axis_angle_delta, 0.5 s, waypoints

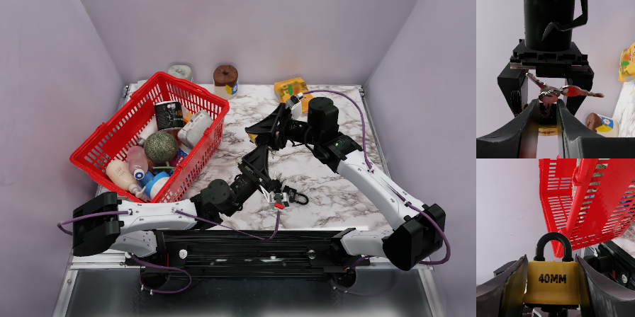R 279 -11 320, 40 88 -24, 1 -27 -96, 47. L 218 -42 324, 66 -72 22, -2 -31 -95, 16. Camera -147 38 932, 49 -1 -87, 0 -100 1

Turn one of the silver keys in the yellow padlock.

right position: 0.0 0.0 0.0; rotation: -0.45 0.77 -0.46 0.8; gripper: 0.0
left position: 0.0 0.3 0.4; rotation: -0.51 -0.11 0.85 1.1; gripper: 0.0
